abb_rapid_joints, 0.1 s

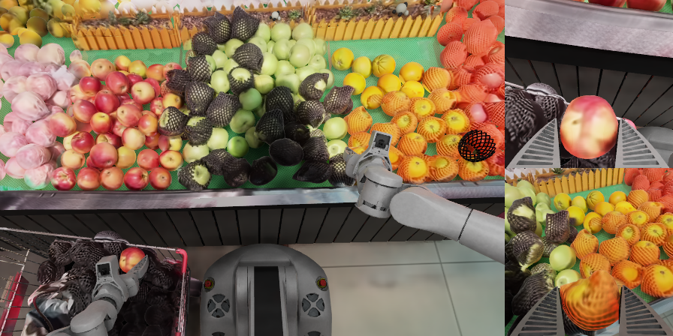R joints 65 -57 -145 -128 156 0 -63, 605 -264 137, 67 -18 -72, -29 -96 -3, 82. L joints 138 40 -53 -144 -96 59 38, 369 422 -98, 65 7 -76, 15 -99 4, 80. Camera 74 31 1016, 49 2 -87, 0 -100 -2
T_ROB_R: MoveAbsJ [64.7,-56.6,-144.6,-127.9,155.7,-0.2,-63.2], vmax, fine, tool0;
T_ROB_R: g_MoveTo 82.2;
T_ROB_L: MoveAbsJ [137.8,40.3,-53.1,-144.4,-96.4,58.9,38.2], vmax, fine, tool0;
T_ROB_L: g_MoveTo 80.2;

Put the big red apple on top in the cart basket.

T_ROB_R: MoveAbsJ [70.4,-59.9,-147.4,-138.7,154.0,1.3,-60.7], vmax, fine, tool0;
T_ROB_R: g_MoveTo 70.6;
T_ROB_L: MoveAbsJ [140.7,41.8,-50.0,-139.6,-91.7,60.6,34.6], vmax, fine, tool0;
T_ROB_L: g_MoveTo 69.4;
